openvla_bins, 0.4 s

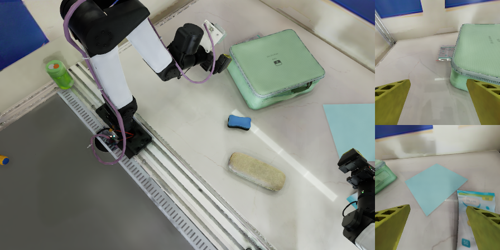R 486 109 635, 52 -48 71, 77 63 -13, 93. L 98 -256 800, 67 -40 63, 65 72 -23, 93. Camera 692, 1 -43 -90

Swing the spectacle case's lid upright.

106 119 119 107 120 103 255 122 130 106 128 129 131 255
